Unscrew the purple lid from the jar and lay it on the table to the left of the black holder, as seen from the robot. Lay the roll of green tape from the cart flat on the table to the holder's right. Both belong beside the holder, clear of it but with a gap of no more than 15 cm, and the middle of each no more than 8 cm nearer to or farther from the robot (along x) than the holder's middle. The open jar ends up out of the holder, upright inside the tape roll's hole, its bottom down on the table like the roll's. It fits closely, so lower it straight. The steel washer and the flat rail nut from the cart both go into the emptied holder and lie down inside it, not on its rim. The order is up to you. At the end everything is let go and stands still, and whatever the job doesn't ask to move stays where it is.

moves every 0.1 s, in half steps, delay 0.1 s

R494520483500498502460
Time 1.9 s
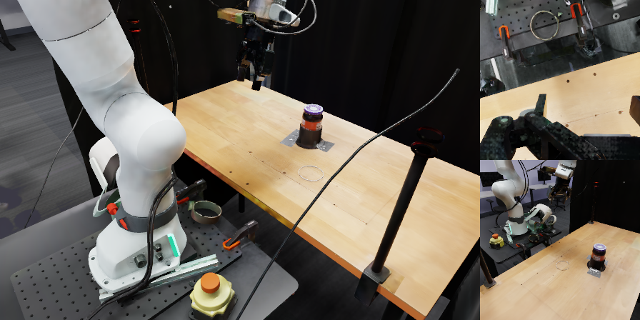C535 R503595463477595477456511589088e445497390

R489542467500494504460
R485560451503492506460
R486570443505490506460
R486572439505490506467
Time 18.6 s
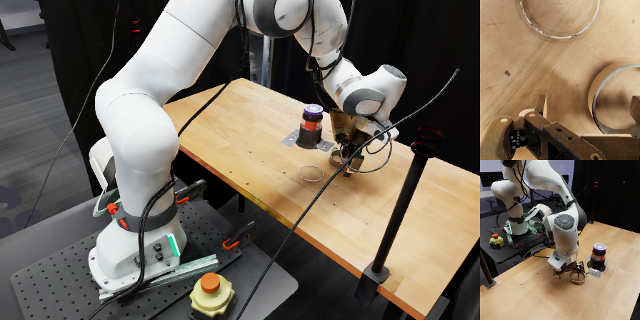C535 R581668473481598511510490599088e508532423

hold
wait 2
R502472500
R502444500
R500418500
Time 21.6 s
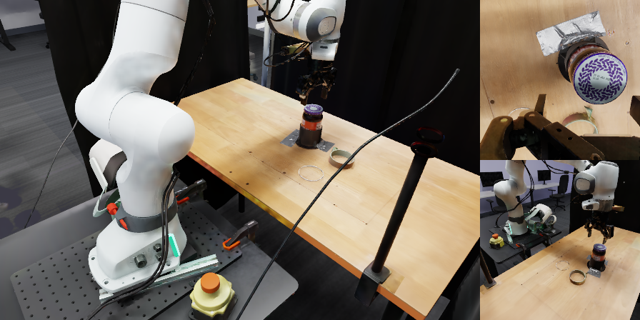C535 R559629511498600502583501556088e482516432

R517512530495498492500
R515514529493498495500
R515514529493498495500
R515514527493498495500
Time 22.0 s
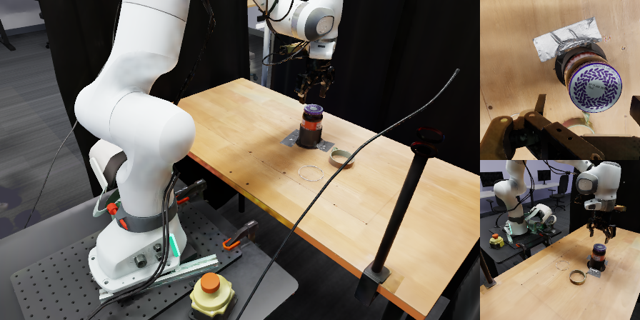C535 R558629514498600502583500556088e482517433

R515514525493498495500
R514512519493498495500
R516512514493498495500
R517510510493498495500
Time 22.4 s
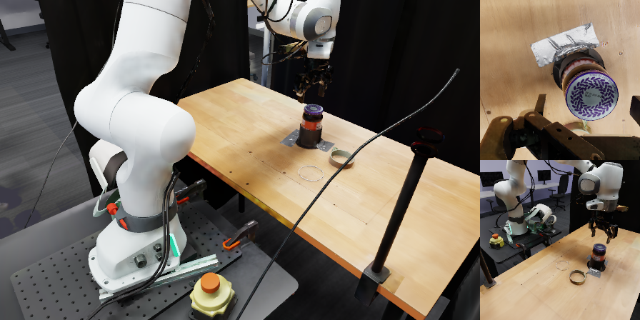C535 R558630516499600502583500555088e482518435

R519510508493496495500
R519510508493496495500
R519510506494496497500
R517510508
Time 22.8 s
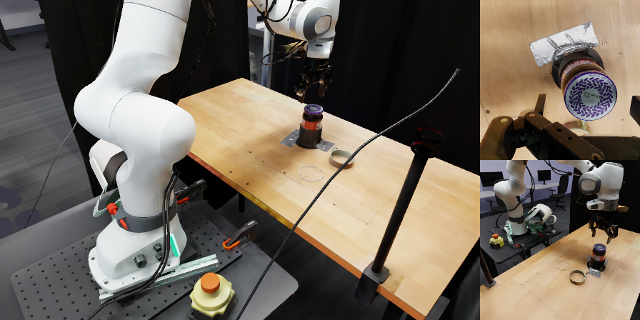C535 R558630517500600501583500556088e482519435

R511508507
R509506505
hold
hold
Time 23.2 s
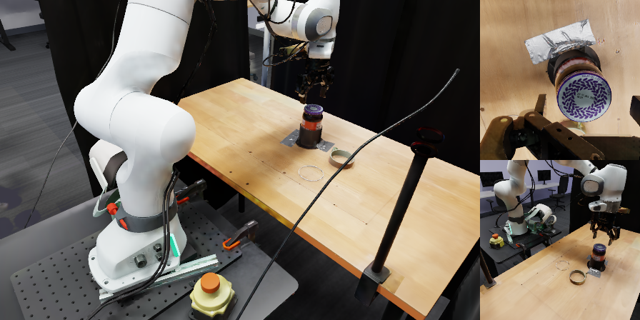C535 R560631518501600499582500557088e483521437

R498496496
R498496496
R498496496
R498496496
R496496496
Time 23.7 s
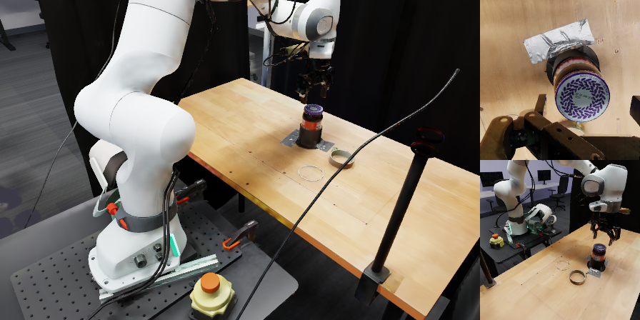C535 R561631518501600499582500557088e484521437

R496496498
R494496499
R494496499
R494496499
R496498496
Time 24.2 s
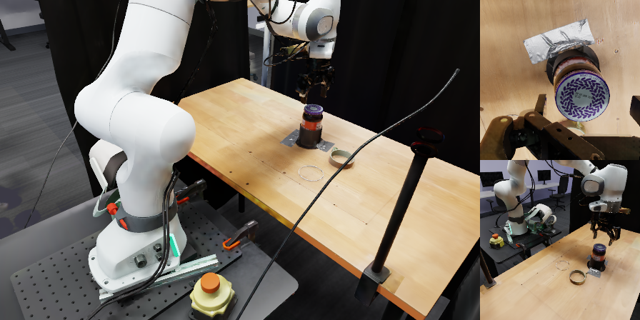C535 R560631518500600499583500557088e484521437

R498500496
R498502496
R498502496
R498502498
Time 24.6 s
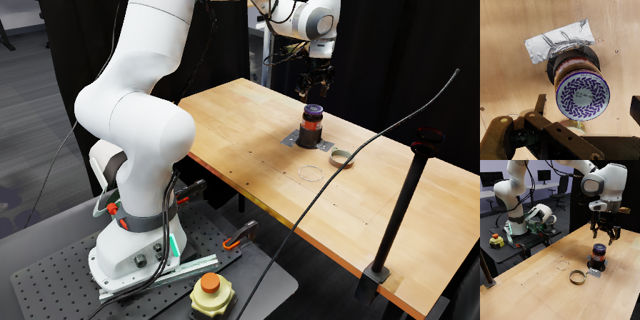C535 R560631518500600499583500556088e484521437

hold
R504510496
R509516493
R511520493
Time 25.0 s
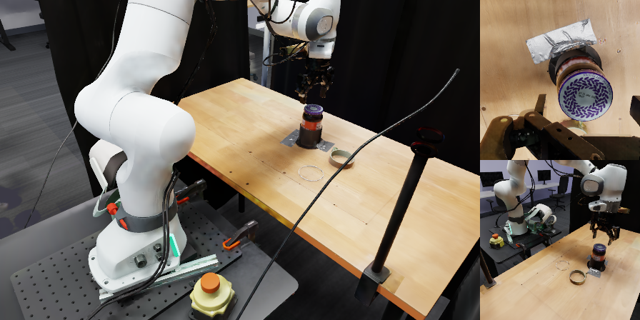C535 R560631517500600499583501556088e484521437

R514522497
R512524503
R513526507
R513528511504498496500
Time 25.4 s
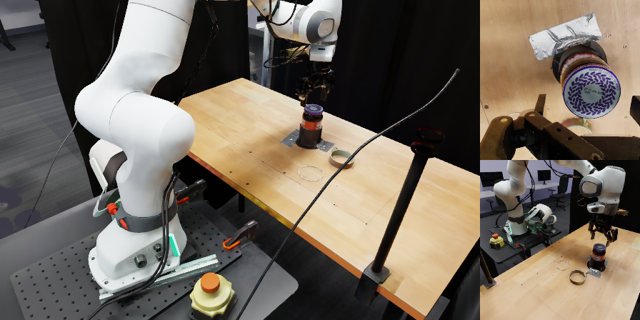C535 R560633515499600498583502556088e484521436

R513530513504498496500
R513530513504498496500
R515526512504498496500
R516520514504498496500
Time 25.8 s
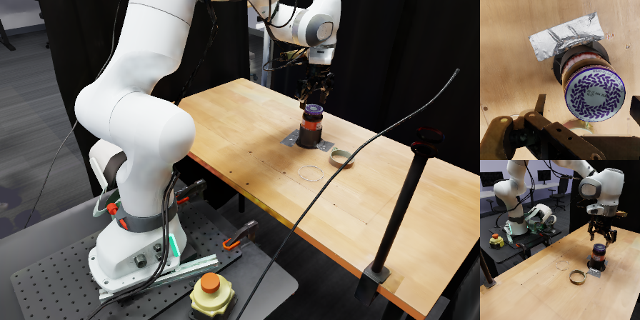C535 R560635514499600498583502556088e484521437

R516516514
R516514514
R516514514
R513512513
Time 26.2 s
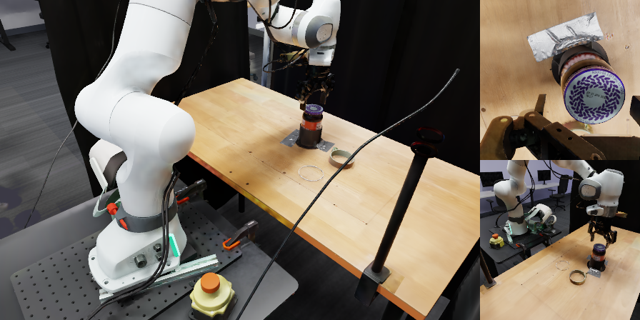C535 R560636515500600498583501556088e484522437

R511510509
R507504507
R505500506
R505496506
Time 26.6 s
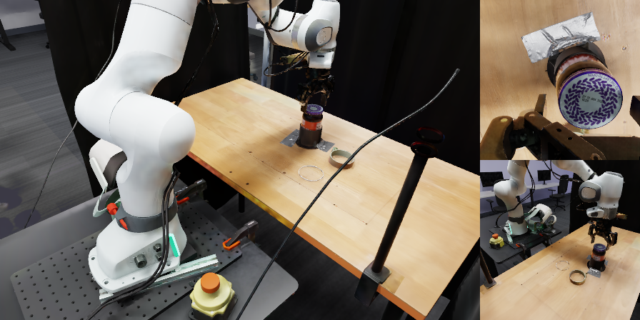C535 R561638516501600499583500556088e485522438

R502496504
hold
hold
hold
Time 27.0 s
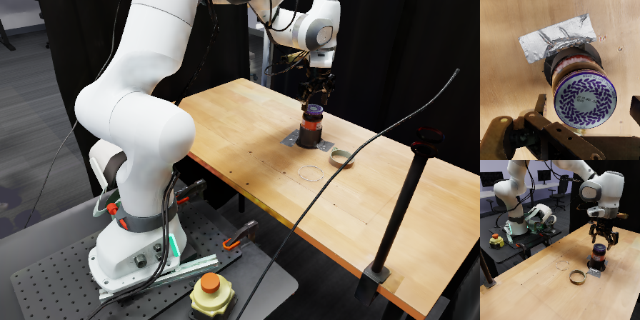C535 R562637517501600500583499556088e485523438

R498500496
R498500496
hold
hold
hold
hold
R496500498
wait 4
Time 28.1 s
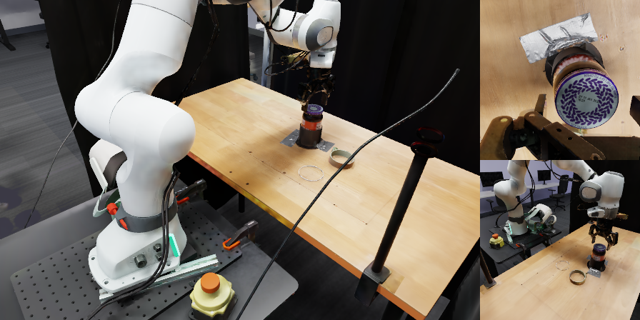C535 R562638516501600499583500556088e485523438

hold
R500498500500500500460
R500500500500500500460
R500498500500500500460
R500498500500500500460
